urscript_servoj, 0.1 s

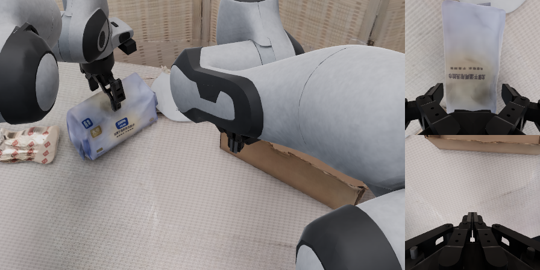R joints 21 -8 4 -133 1 125 1, 443 -46 263, 0 0 -100, -37 -93 0, 1. L joints 2 29 2 -106 -1 135 -4, 644 294 118, 0 0 -100, -60 -80 0, 85. Camera -149 -91 991, 63 12 -77, 18 -98 0
servoj([0.3612, -0.1377, 0.0688, -2.3237, 0.0160, 2.1868, 0.0120]) # right
rq_move(251) # right
servoj([0.0423, 0.5127, 0.0301, -1.8423, -0.0157, 2.3551, -0.0646]) # left
rq_move(0) # left

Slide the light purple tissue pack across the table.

rq_move(254) # right
servoj([0.0438, 0.5571, 0.0289, -1.8373, -0.0185, 2.3971, -0.0613]) # left
